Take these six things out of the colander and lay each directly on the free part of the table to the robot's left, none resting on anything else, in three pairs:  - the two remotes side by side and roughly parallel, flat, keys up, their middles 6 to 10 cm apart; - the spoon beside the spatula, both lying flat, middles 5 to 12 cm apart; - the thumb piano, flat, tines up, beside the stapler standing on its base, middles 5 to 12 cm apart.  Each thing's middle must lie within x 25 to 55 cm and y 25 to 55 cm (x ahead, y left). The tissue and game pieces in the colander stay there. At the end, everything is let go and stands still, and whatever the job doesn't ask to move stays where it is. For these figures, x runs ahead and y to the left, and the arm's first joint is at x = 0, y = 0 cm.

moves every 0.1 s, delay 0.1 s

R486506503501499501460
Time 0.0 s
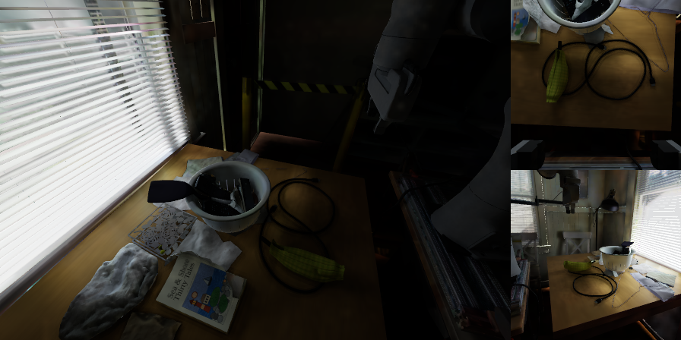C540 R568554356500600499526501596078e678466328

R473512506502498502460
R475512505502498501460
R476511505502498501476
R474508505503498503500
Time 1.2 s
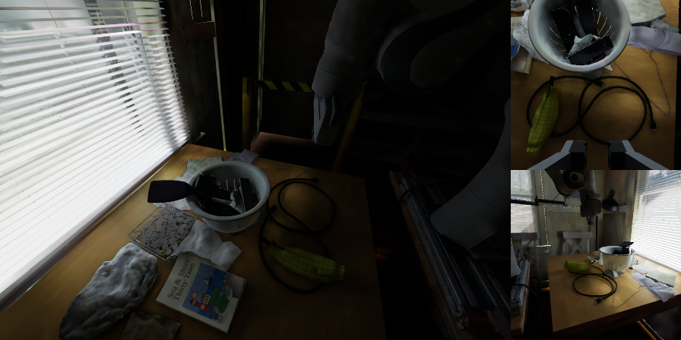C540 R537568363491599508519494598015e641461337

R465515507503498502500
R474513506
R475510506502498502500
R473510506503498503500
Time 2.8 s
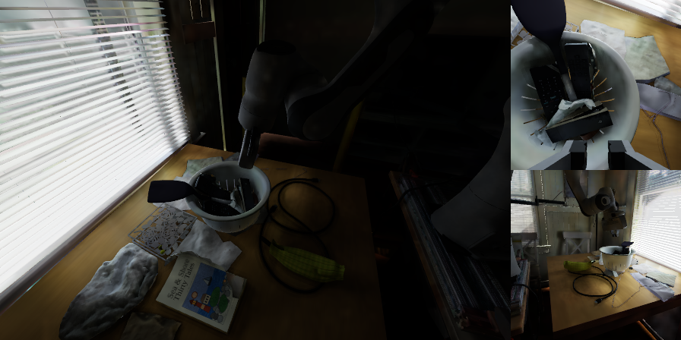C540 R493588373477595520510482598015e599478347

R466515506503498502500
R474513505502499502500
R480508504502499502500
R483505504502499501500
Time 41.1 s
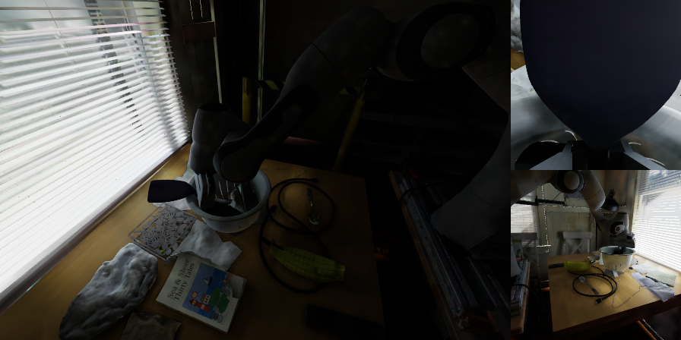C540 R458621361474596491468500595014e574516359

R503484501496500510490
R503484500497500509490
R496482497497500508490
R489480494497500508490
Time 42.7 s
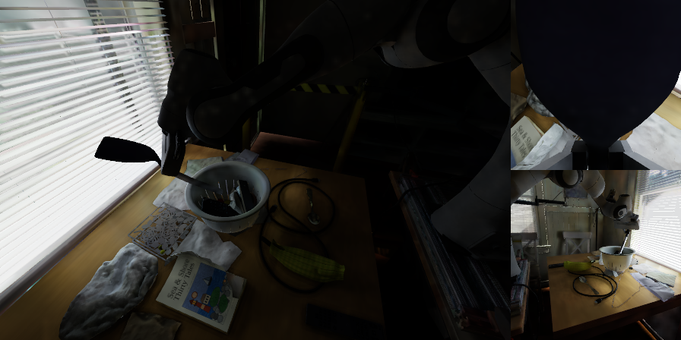C540 R441586355456589485468501595013e576511357

R501504503
R500504502
hold
hold
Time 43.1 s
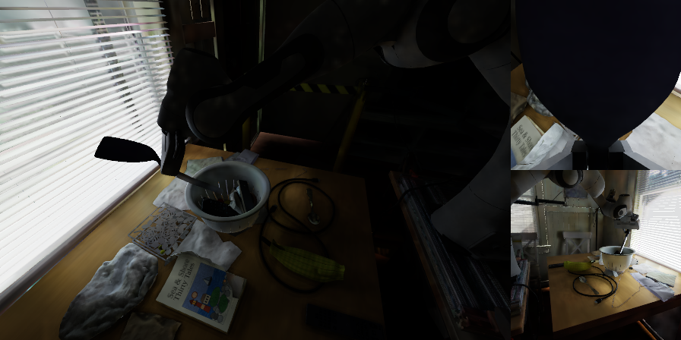C540 R441587355456589485469501595013e576511357

hold
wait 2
R505488492500502497490
R510475483500504494490
R519465469501507491490
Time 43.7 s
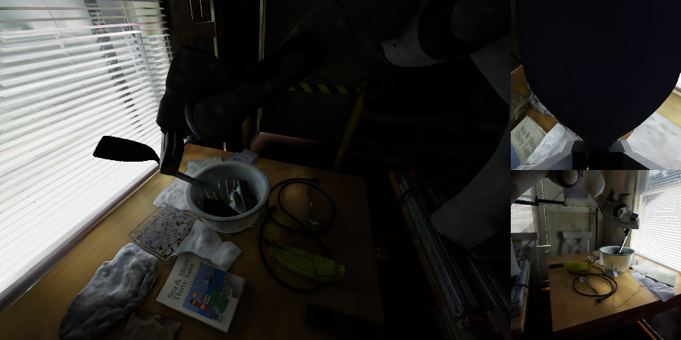C540 R442584354458590485470502596013e576509355

R524467461501508489490
R524486463501507490490
R520497469501506492490
R518504473501506493490
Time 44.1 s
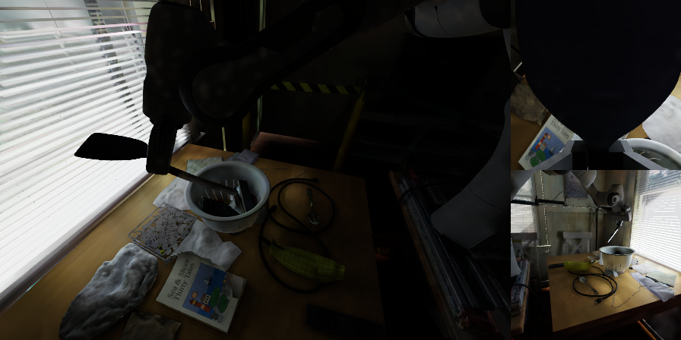C540 R451574337471595490482505598013e581497347

R512502482501504495490
R512501480501503496490
R515507478500504495490
R519511470500505493490
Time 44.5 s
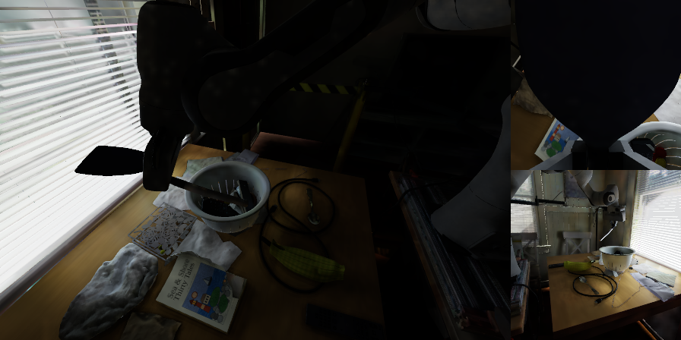C540 R456575329477597492487505599013e582494343

R512505478501503496490
R511505482501503496490
R514510480501505494490
R518514469501505493490
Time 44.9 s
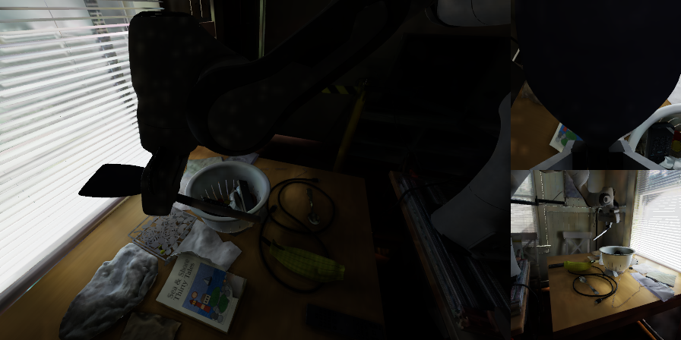C540 R461578319484598493493506600013e583493339

R510508477501503496490
R509510483500503496490
R511514482500504494490
R515518469500505493490
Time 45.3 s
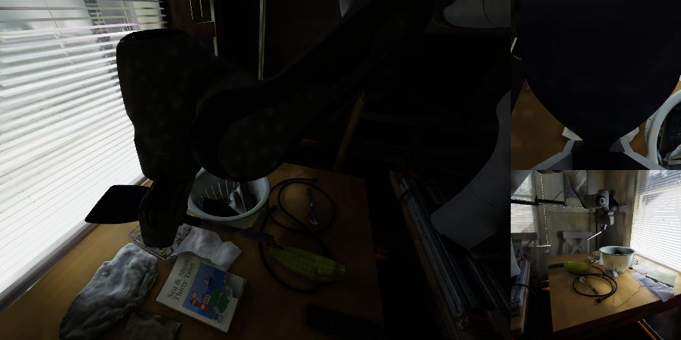C540 R467584309493600495500505600013e582494334

R509511476500503496490
R507511483500503496490
R508516483500505495490
R512523472500505493490
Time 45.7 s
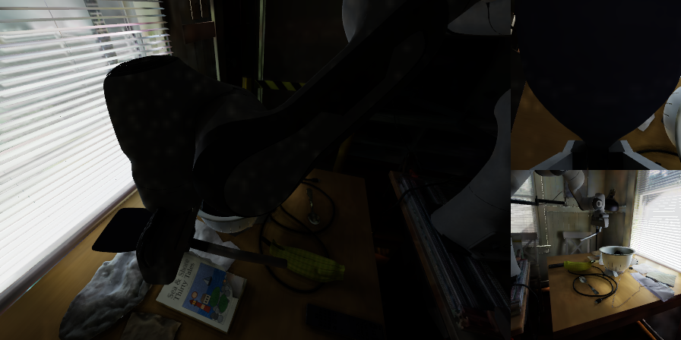C540 R472589299500600495506505600013e581496330

R507515478500503496490
R506513484500503496490
R507516483500504494490
R511524472500504493490
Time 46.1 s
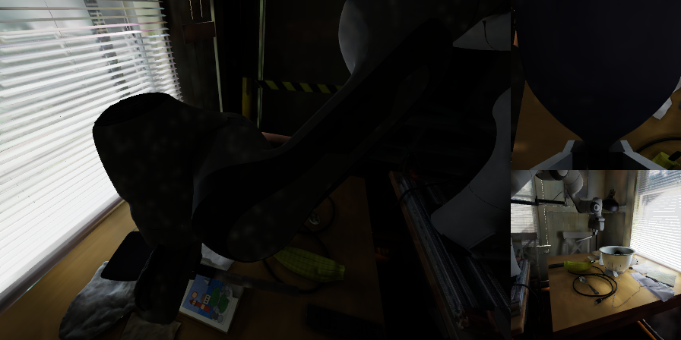C540 R475595292505600495511504599013e579499327

R506516478500503496490
R506513484500504496490
R508516483500505494490
R511524472500504493490
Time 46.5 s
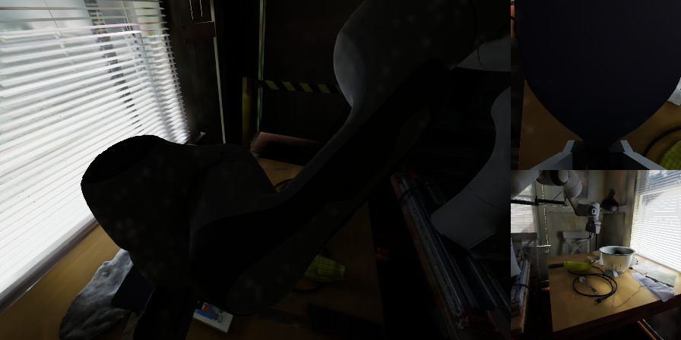C540 R479603283513599495517503599013e576505323

R506518478500503496490
R505514483500503497490
R507516484500503496490
R512525474500503495490
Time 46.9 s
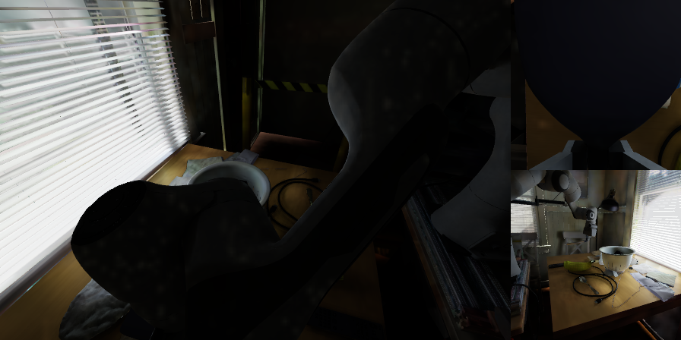C540 R482610274519598495521501598013e574511319

R507519480500502497490
R505515484500502498490
R506517485500502498490
R511527476500501497490
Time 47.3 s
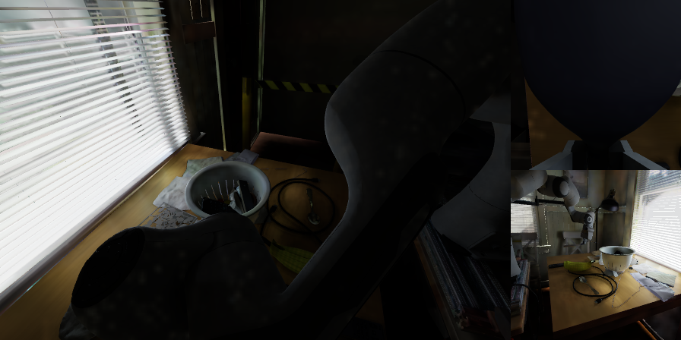C540 R486618267523597494524500597013e573517315

R507520481
R505517485
R506518485
R511529477
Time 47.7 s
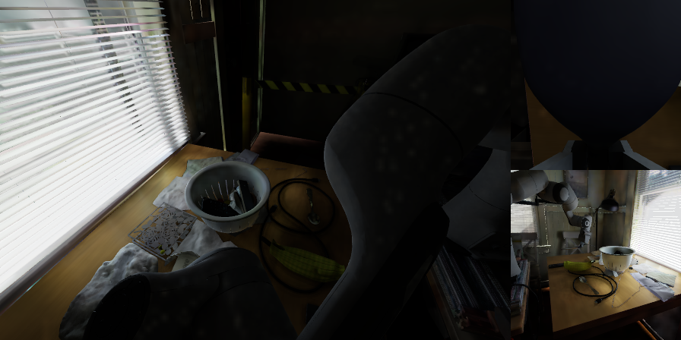C540 R490628258525597494525499597013e572525310

R507522482
R504517486
R504515488
R508521484
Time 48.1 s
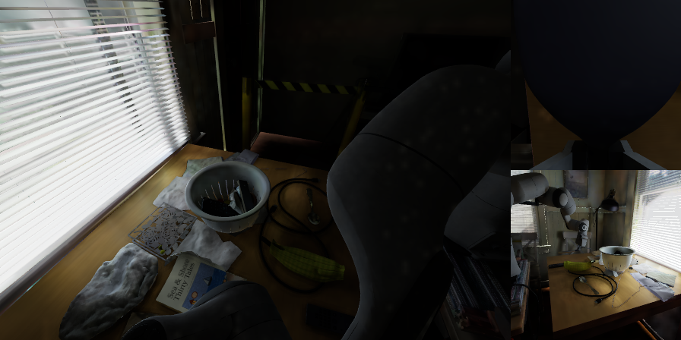C540 R493637251525597494525499597013e573531307

R507519485
R502512493
R499510498
R500511499
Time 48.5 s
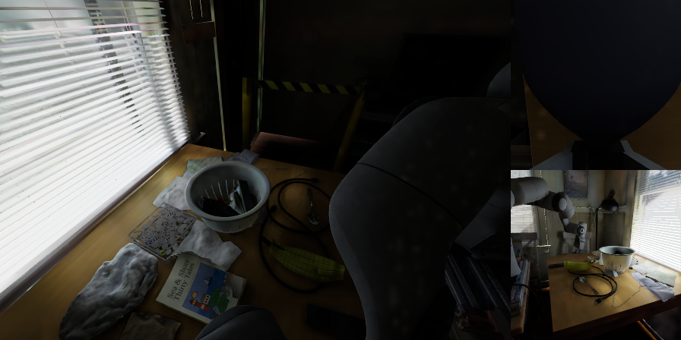C540 R495642247525597494525499597013e573536304

R500510497
R500504498
R500504499
R500506500
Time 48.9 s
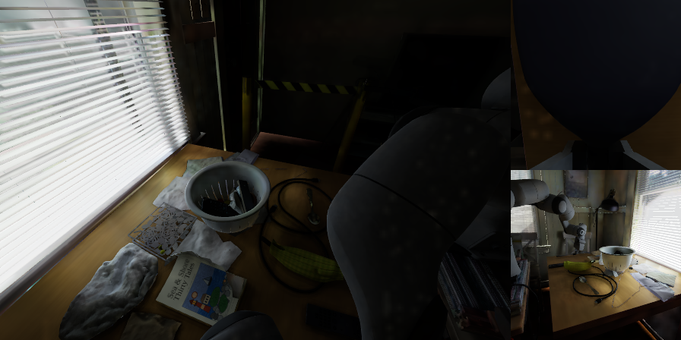C540 R495646247525597494525499597013e573539304

R500508500
R499508499
R499504499
R500502499
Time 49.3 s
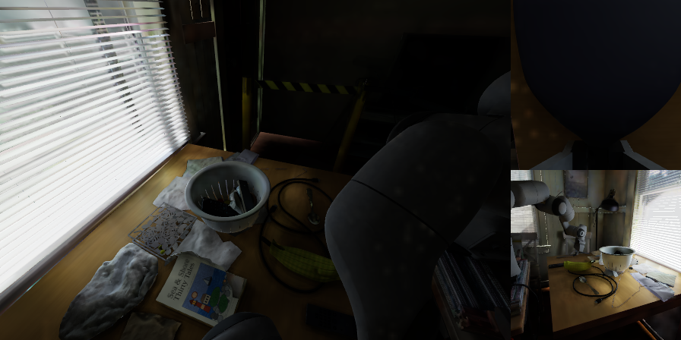C540 R495648247525597494525499597013e573541304

hold
hold
R500501500500501500527
R500501500500501500527
R500501500500500500524
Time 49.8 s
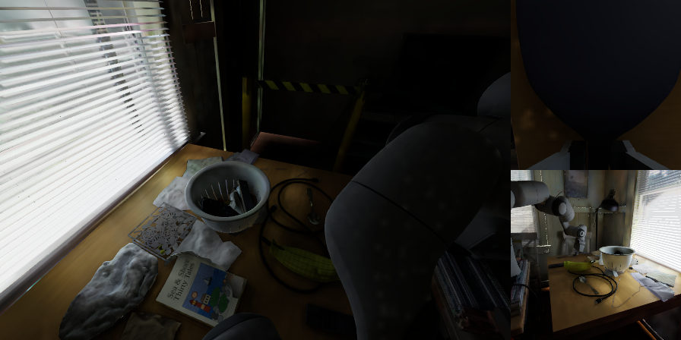C540 R495648247525597494526499597038e573541303

hold
hold
hold
hold
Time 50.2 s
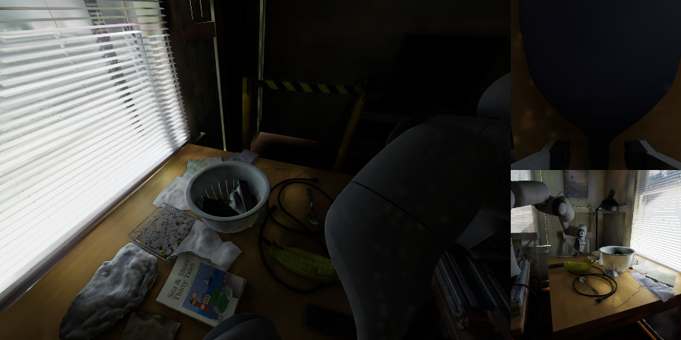C540 R495648247525597494525499597040e573540303

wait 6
R500484501
R500469503
R497455518498498502500
R494455533497497505500
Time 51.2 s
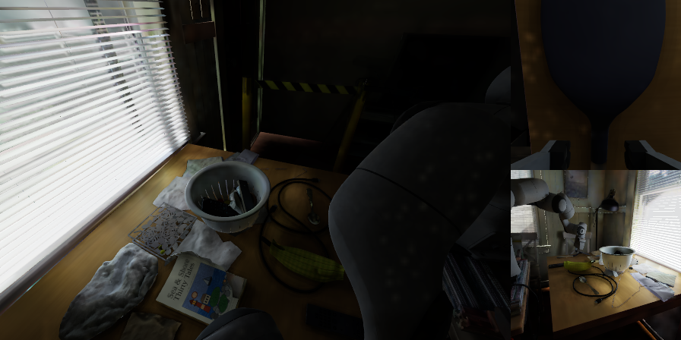C540 R494640248524597494525500597040e573534305

R492463545496496506500
R494467544496495506500
R493467541496495507500
R493466541496495507500
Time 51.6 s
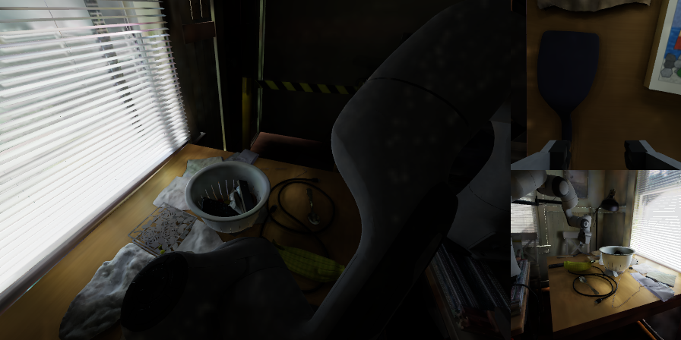C540 R488622267514598490517508598040e575513317

R493466544496495507500
R492467544496495507500
R494475538496496506500
R497483532497496504500
